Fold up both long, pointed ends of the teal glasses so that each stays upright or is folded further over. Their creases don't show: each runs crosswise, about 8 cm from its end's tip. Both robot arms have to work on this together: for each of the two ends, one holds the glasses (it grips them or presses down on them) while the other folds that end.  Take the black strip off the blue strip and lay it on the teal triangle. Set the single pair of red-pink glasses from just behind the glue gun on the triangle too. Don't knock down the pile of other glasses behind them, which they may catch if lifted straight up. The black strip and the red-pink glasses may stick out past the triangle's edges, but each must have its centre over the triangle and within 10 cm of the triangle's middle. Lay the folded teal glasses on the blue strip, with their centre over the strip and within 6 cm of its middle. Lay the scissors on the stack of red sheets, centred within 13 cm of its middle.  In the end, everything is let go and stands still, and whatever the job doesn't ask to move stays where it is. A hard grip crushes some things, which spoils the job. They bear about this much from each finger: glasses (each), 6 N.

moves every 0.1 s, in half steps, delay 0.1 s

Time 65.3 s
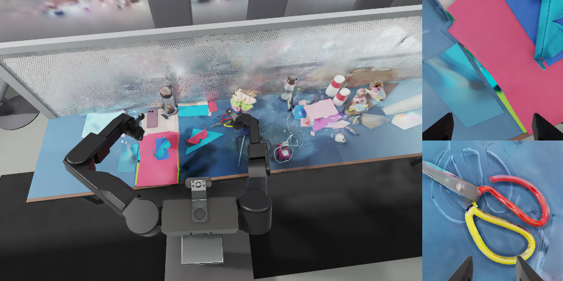C561 R526811453465580548562482576033e562772357 L386783409500600501589500454064e362703341

R475550499493500503500
R476552497491498499500
R478540498494496499500
R479524504
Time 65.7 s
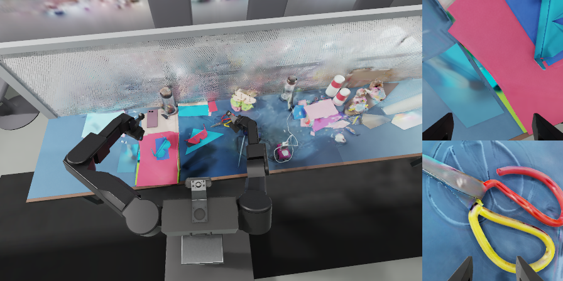C561 R524817453463580547564485576033e561772357 L386783409500600501589500454064e362703341

R483526501
R480526497
R479526496494498499500
R480524497
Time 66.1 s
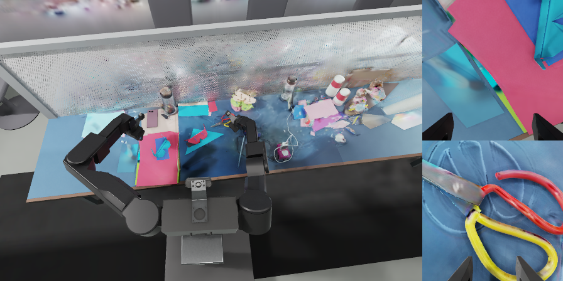C561 R524820455463580547564485576033e560770360 L386783409500600501589500454064e362703341

R482522498
R482522498
R484522495
R484516492
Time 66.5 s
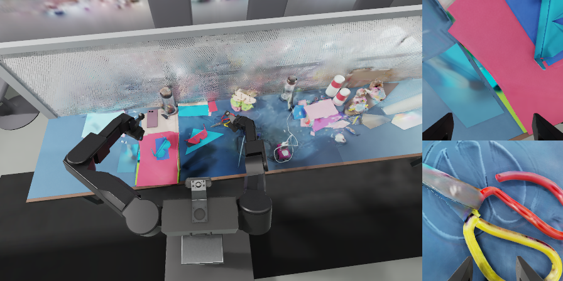C561 R523821456463580547564485576033e559769361 L386783409500600501589500454064e362703341

R486514492
R485512493
R485512493
R485512493
R490510494
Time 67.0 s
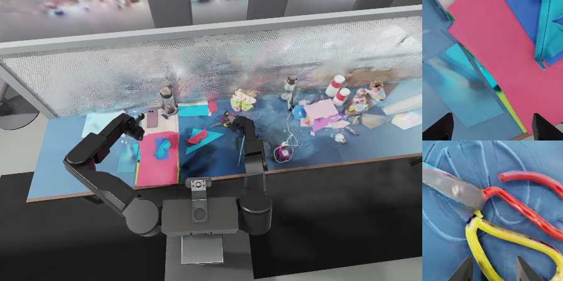C561 R522822456463581546563486576033e559768362 L386783409500600501589500454064e362703341

R495506497
R501504498
hold
hold
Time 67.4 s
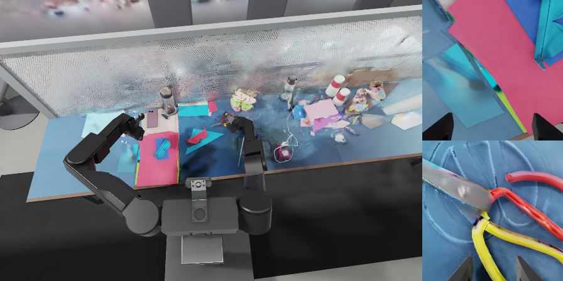C561 R521823455463581545563486577033e558768362 L386783409500600501589500454064e362703341

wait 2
R498502499500500500486
R498506499500498500486
R498508499500498500493
R499508497
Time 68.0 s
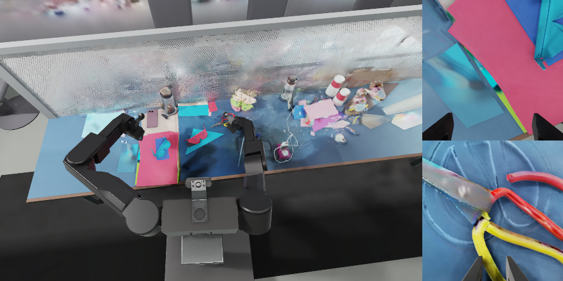C561 R521824455463581545562486577018e558768362 L386783409500600501589500454064e362703341

R499502490498498503500
R499502483494496506500
R502502478493496507500
R506502478493496507500
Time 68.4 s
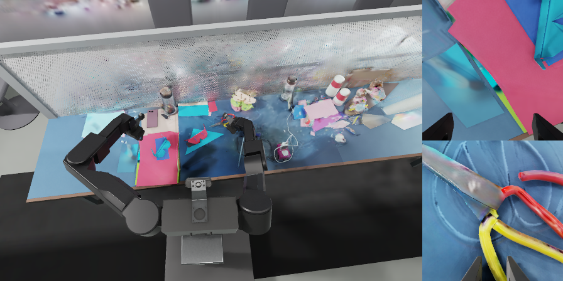C561 R519824453460582541560489579019e558768362 L386783409500600501589500454064e362703341

R505504480493496507500
R512508480493498507500
R519508481491498506500
R521512480492498505500
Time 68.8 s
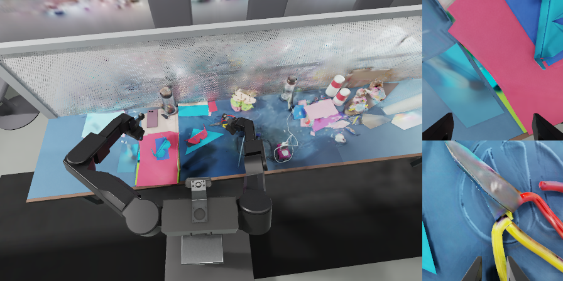C561 R517823450455582536556495583019e558768362 L386783409500600501589500454064e362703341

R523514481491498504500
R521514485493500503481
R523518486495502501481
R519516488496502500494
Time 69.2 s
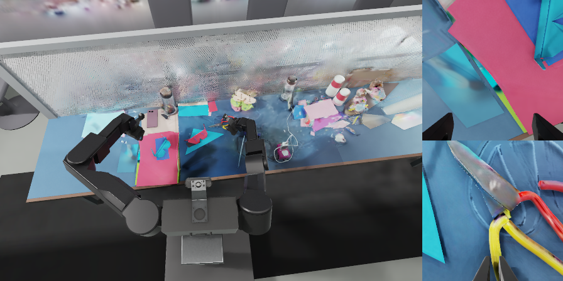C561 R518823448452581532553498585003e559767362 L386783409500600501589500454064e362703341

R516518489
R516516489
R516516489
R516516489
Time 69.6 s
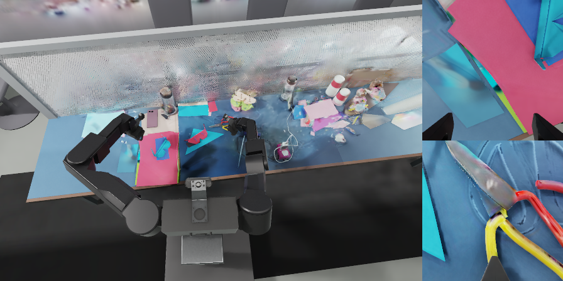C561 R518823448452581532553498585000e559767362 L386783409500600501589500454064e362703341

R516516489
R513516489
R510516492
R508516491
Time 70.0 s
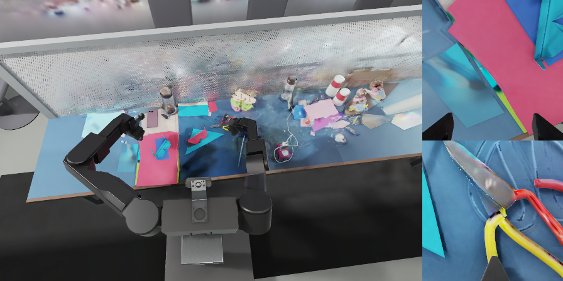C561 R519823448451581532554499584000e560767362 L386783409500600501589500454064e362703341

R508514491
R507514493
R507514493
R507514493
R507514493
R507514493
R507514493
R507514493
R507514493
R507514493
R504506493497504498524
R501496494497506498524
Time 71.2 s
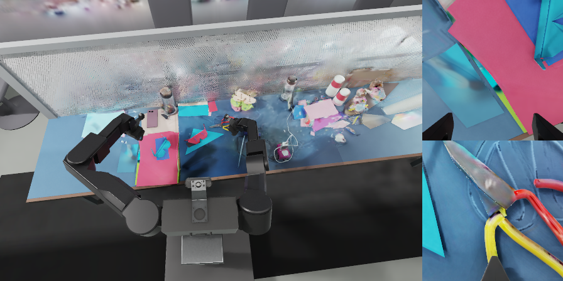C561 R519823447451581532554499584003e560768361 L386783409500600501589500454064e362703341

R496500495500504500519
R493502500
R492506502
R493510500
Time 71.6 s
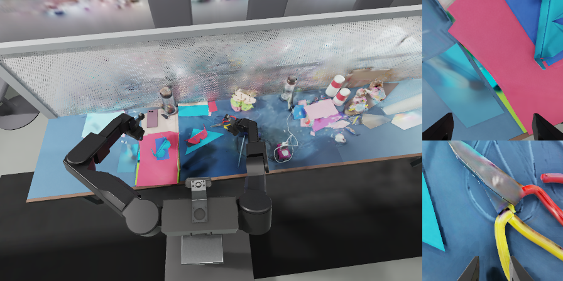C561 R520823447453582533557500582023e560770360 L386783409500600501589500454064e362703341

R492512498
R492516498
R490516496
R493518493
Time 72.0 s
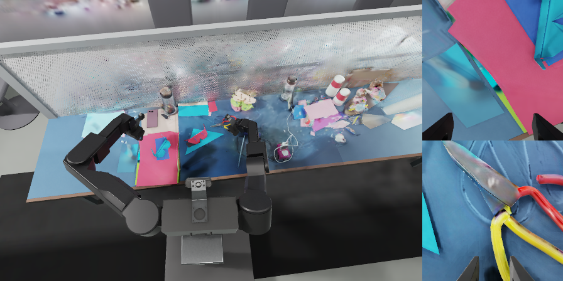C561 R520823448452580535557499582024e560770360 L386783409500600501589500454064e362703341

R491514492
R491514492
R491514492
R491514492
R491512492
R491512492
R491512492
R491512492
R491512492
R491512492
R491512492
R491514492
R491512492
R493502493
R494492494
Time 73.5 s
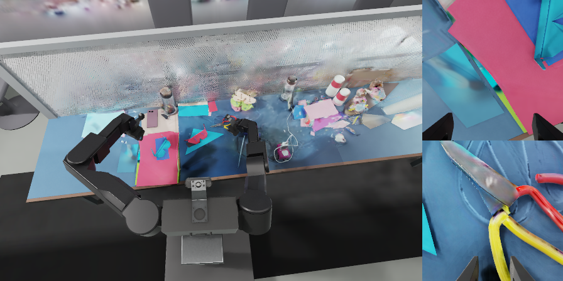C561 R520824448452581535557499582024e560770360 L386783409500600501589500454064e362703341

R492484498
R492476502
R494476510504500505510
R497476520507500504510
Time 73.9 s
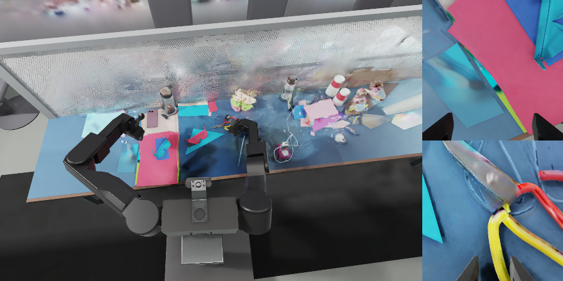C561 R522824445454583531557501582028e561770360 L386783409500600501589500454064e362703341

R499474525505500503506
R497472524
R493474524
R492474521506498501500
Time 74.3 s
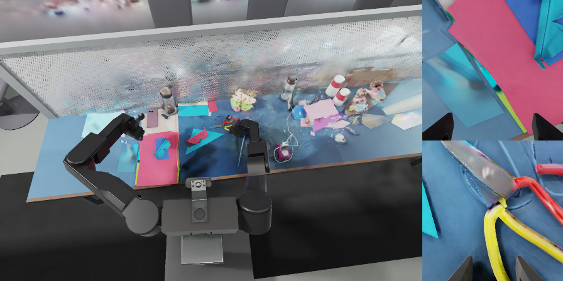C561 R523825446453583531557502582033e561769360 L386783409500600501589500454064e362703341

R490474520
R490474520
R490474520
R490474520
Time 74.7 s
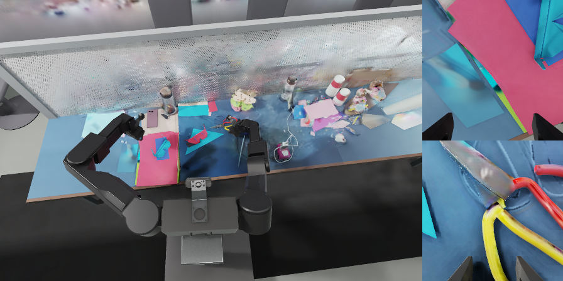C561 R523825446452582531557502582033e561768360 L386783409500600501589500454064e362703341

R489474519
R488474516
R487476513
R488480512
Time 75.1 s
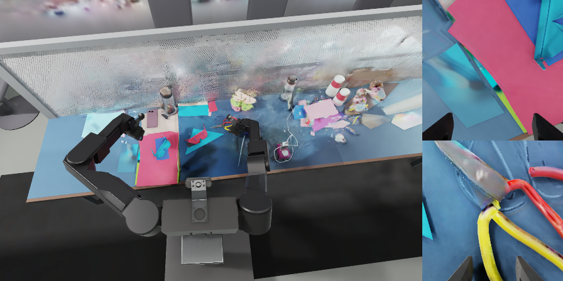C561 R523824447453583532557501582033e561768361 L386783409500600501589500454064e362703341

R493488507
R495492504
R497496501
hold
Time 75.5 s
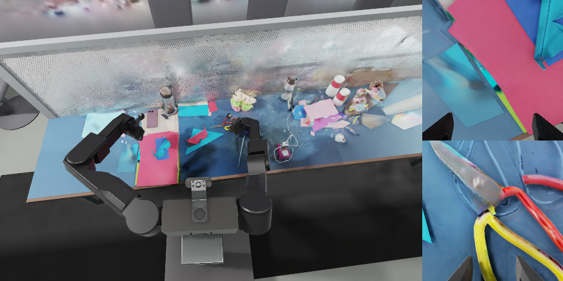C561 R523823448453582532557500582033e561767362 L386783409500600501589500454064e362703341

hold
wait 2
R498506496
R495512492
R495512492
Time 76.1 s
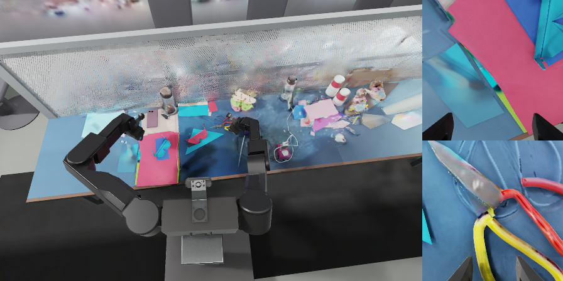C561 R523822449453582533557499582033e561767362 L386783409500600501589500454064e362703341

R495520492
R496526491
R498528487
R499524490
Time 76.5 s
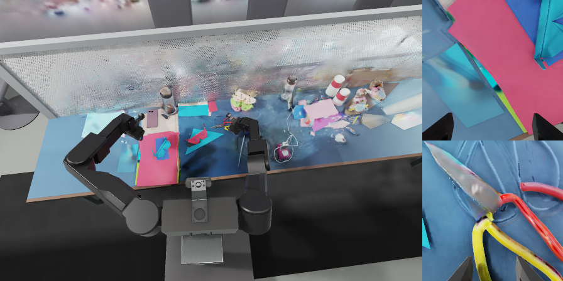C561 R522822449452581535557498582033e561767362 L386783409500600501589500454064e362703341

R498520492
R499518490
R496516491
R497512493
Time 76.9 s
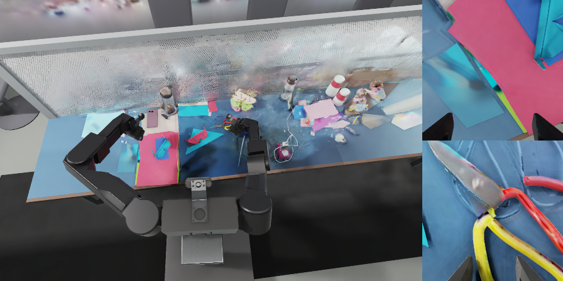C561 R523824448453581534557499582033e561767362 L386783409500600501589500454064e362703341

R497510493
R497512493
R497510493
R497510493
R496506495
R498506496
R499506497
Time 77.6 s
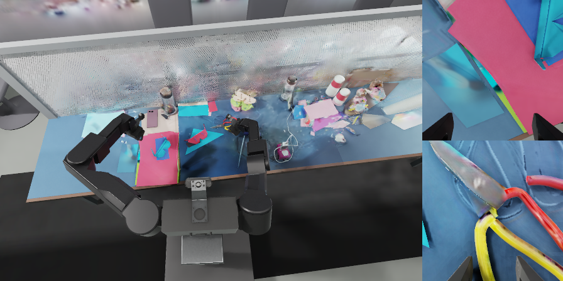C561 R522825448453582533557499582033e561767362 L386783409500600501589500454064e362703341

R499506497
hold
hold
hold
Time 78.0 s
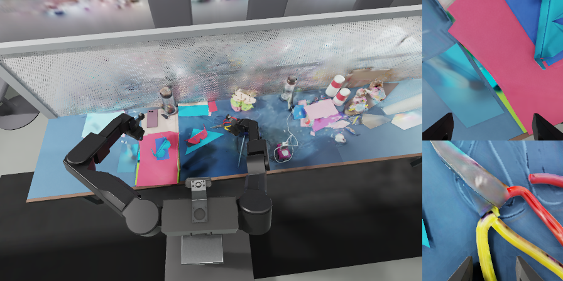C561 R522825448453582533557500582033e561767362 L386783409500600501589500454064e362703341

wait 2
R502500492
R502500485
R501502475502494501500
R506502471501492503500
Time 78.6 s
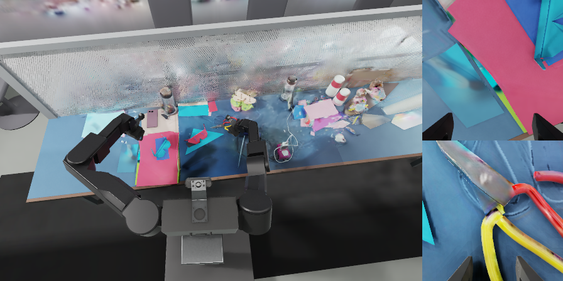C561 R521825446453582532556499583033e561769360 L386783409500600501589500454064e362703341

R512502470499490502500
R515504472500490500500
R519502481
R519502484500496500500
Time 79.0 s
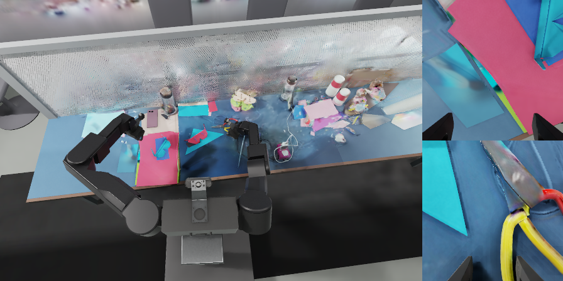C561 R520825441450582528549500587033e562772357 L386783409500600501589500454064e362703341

R518504483500494500500
R520504482500494500500
R519502484
R519502484501494498500
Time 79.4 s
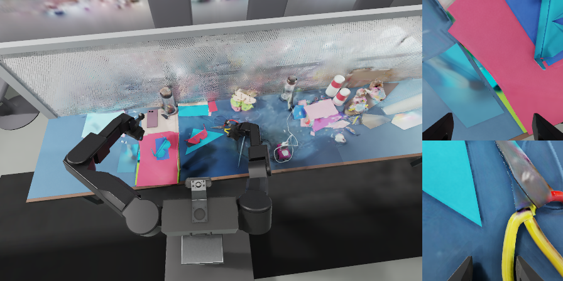C561 R520825438448582526544500590033e564773356 L386783409500600501589500454064e362703341

R517502484501492498500
R520504491
R518502497
R518502497
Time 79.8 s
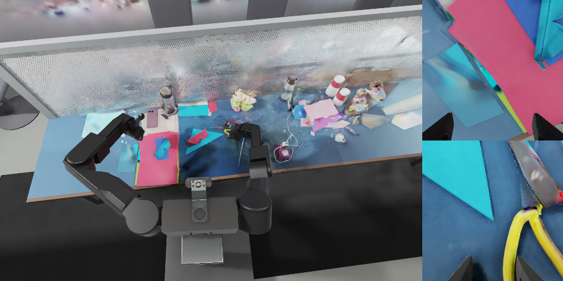C561 R520825436447581524541500591033e565773355 L386783409500600501589500454064e362703341

R517502499
R517502499
R518502497
R515502498
R510502499
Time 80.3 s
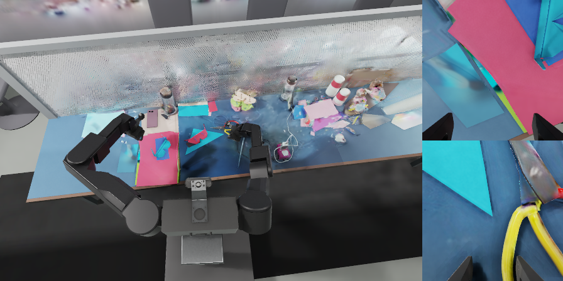C561 R521825436447582524541500591033e565773355 L386783409500600501589500454064e362703341

R505502499
R503502499
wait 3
R504502505500500500484
R508502510500500500484
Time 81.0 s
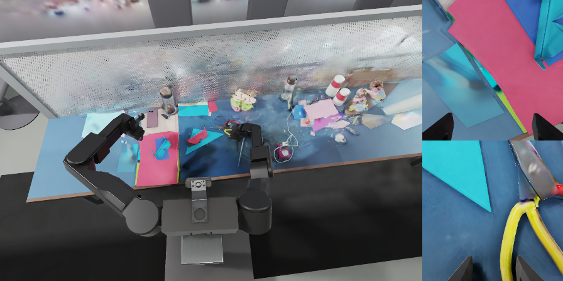C561 R522825436447581524541499591030e566773355 L386783409500600501589500454064e362703341

R507502511498500499474
R507504511498502496483
R505504508498502496492
R505502508498502499492
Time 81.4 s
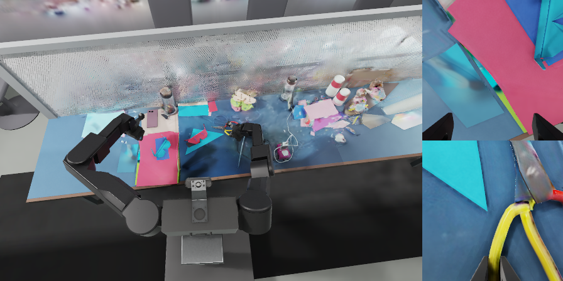C561 R522825436446581524540500592009e566771356 L386783409500600501589500454064e362703341

R503502507498502499492
R503502507
R501500505
R501502505
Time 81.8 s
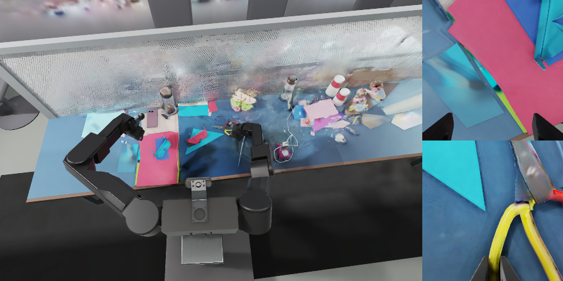C561 R522825437446581524540500592009e566771356 L386783409500600501589500454064e362703341

R501500505
hold
hold
hold
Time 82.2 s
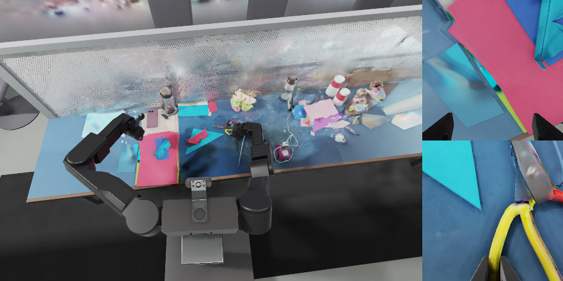C561 R523825437447581524541500591009e566770357 L386783409500600501589500454064e362703341

R497494501
R496488500
R493470500
R492450502
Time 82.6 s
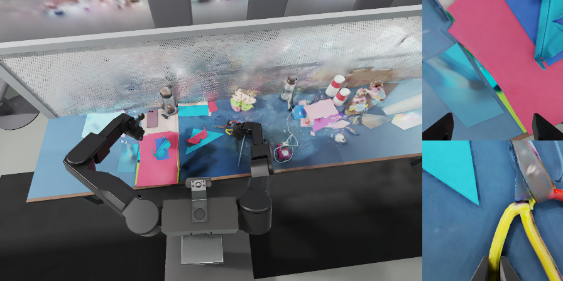C561 R525825437450583522541500591009e566770357 L386783409500600501589500454064e362703341

R485416505506500506492
R481386512509500508492
R479368520514498511492
R473370517513496510492
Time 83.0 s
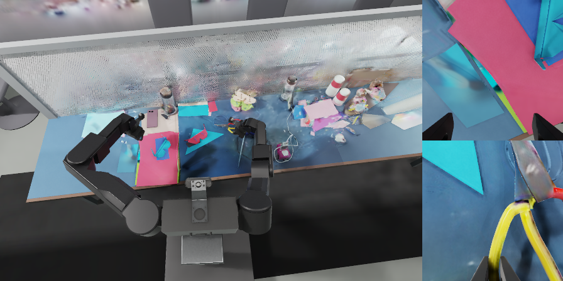C561 R527811435451585520542503591009e566773355 L386783409500600501589500454064e362703341

R477412514512498507492
R480444518515498507492e501492505
R482462515510498506492e504492505
R487468511510496504492
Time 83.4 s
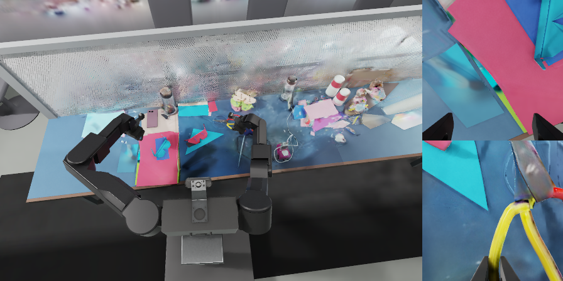C561 R525804436450584520542503591009e565773355 L386783409500600501589500454064e362703341

R492464514511498505492
R493466512510500504492
R494470510507500504492
R496480507505500503492
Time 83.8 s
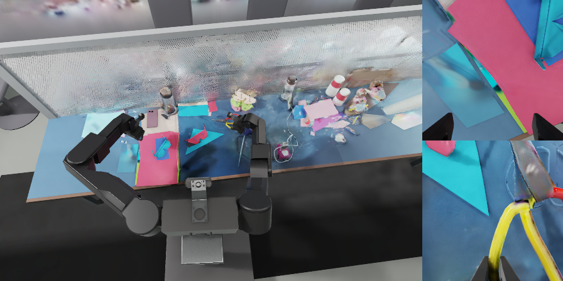C561 R523802436449583522541501591009e565773355 L386783409500600501589500454064e362703341

R500490504
hold
hold
hold
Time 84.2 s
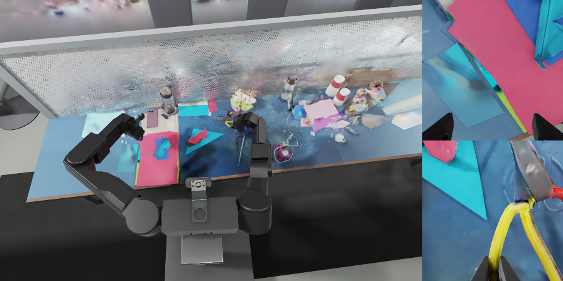C561 R523800437448582523541500591009e565773355 L386783409500600501589500454064e362703341

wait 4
R481494477496502495492
R463486457495504490492
R439484442496502491492e494538468
R439496454e508518479
R454496453498494487492
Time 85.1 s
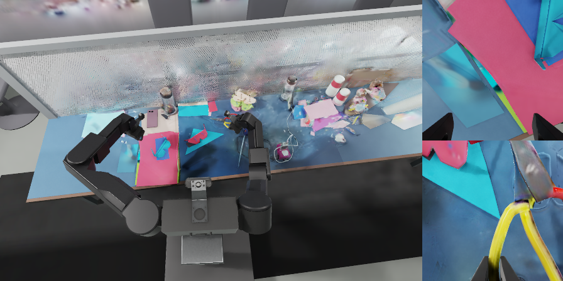C561 R518796431453585523546502589009e564777352 L386783409500600501589500454064e362703341

R466492449494504487492
R455492435496502484492
R463502449497494486492e547470500
R465498450497494486492e539466510
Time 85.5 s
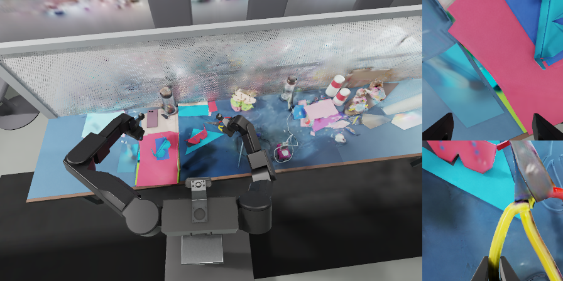C561 R508792421460589521548501588009e570774352 L386783409500600501589500454064e362703341

R465492450493504484492
R448472443498498485492
R457476460501494491492e522446530
R465486462501496487492e513446532
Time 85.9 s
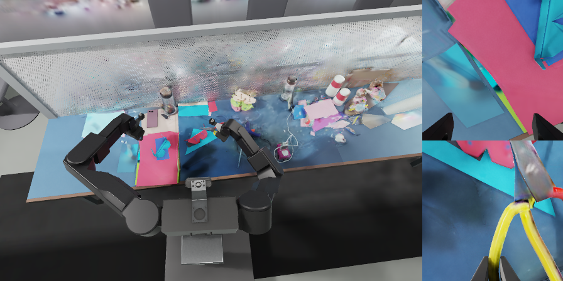C561 R500790412468593518551502586009e575766355 L386783409500600501589500454064e362703341

R464494455493504484492
R442492441493498484492
R460492462498496492492
R460498466502494497492e492466525
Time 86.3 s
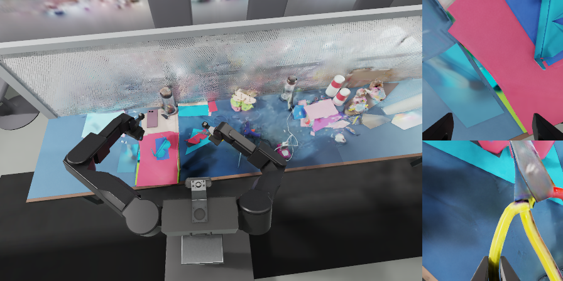C561 R495788406476596515556501583009e575758361 L386783409500600501589500454064e362703341

R448508459502500501492e480482521
R437506445503496499492
R429510447506496506492
R421518445506494509492e457508516
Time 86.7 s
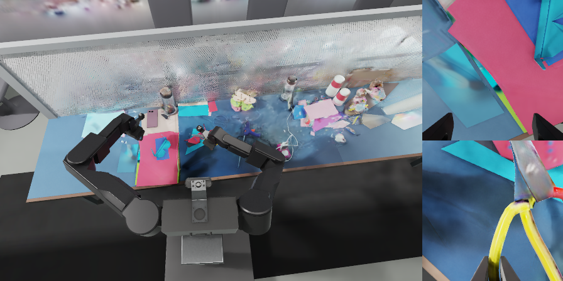C561 R485787399474594521558498581009e571755364 L386783409500600501589500454064e362703341

R424534440502496508492e460506515
R457528455499494502492
R450512467504496505492
R444520466506500509492e459504513
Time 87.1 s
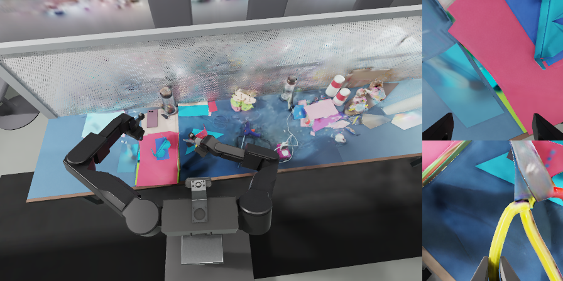C561 R476791393470593523559499581009e565756366 L386783409500600501589500454064e362703341

R424532444504496509492e447508514
R450530451500492500492
R446514465504494505492
R443522463505500508492
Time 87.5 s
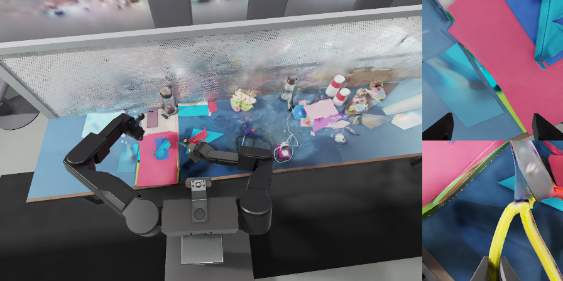C561 R466794387466590527559499580009e558758368 L386783409500600501589500454064e362703341

R427534446504498509492e438526502
R446536446497494505492e454514502
R454530456499494502492
R446526462505500508492
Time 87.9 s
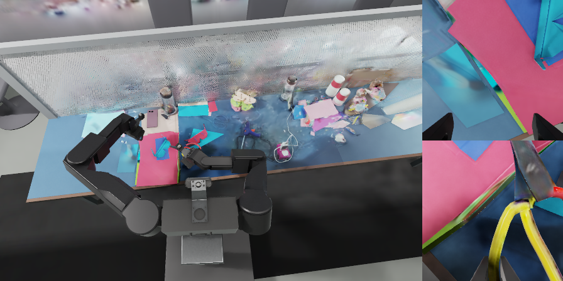C561 R456797382461587531560499580009e549761369 L386783409500600501589500454064e362703341

R426534448505498508492
R450540451
R457544467499500502492
R452546475
